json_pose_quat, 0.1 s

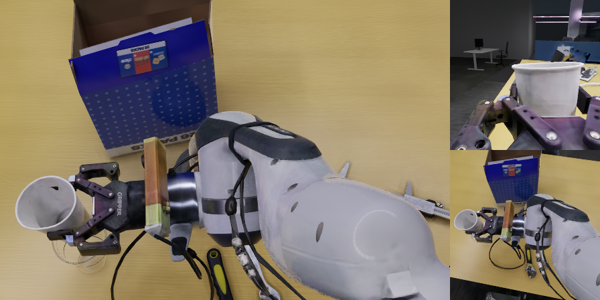R 422 419 224, -17 98 5, 99 17 1, 75. Camera 90 139 1001, 50 3 -86, 6 -100 0
{"arm": {"position": [0.422, 0.419, 0.224], "rotation": [0.550, -0.443, -0.530, -0.470], "gripper": 0.075}}

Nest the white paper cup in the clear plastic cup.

{"arm": {"position": [0.424, 0.425, 0.208], "rotation": [0.557, -0.441, -0.535, -0.457]}}
